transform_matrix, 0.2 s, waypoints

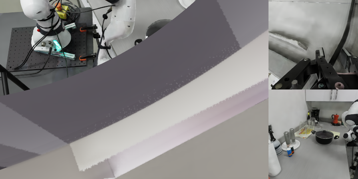R 271 -441 -79, -33 -76 -56, 89 -5 -46, 33. Camera 366 -777 1100, 4 38 -92, 100 -9 0
matrix: -0.320 0.887 -0.333 0.271 0.651 -0.049 -0.757 -0.441 -0.688 -0.459 -0.562 -0.079; gripper: 0.033

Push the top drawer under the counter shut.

matrix: -0.292 0.885 -0.363 0.257 0.691 -0.068 -0.720 -0.423 -0.662 -0.461 -0.592 -0.086; gripper: 0.034
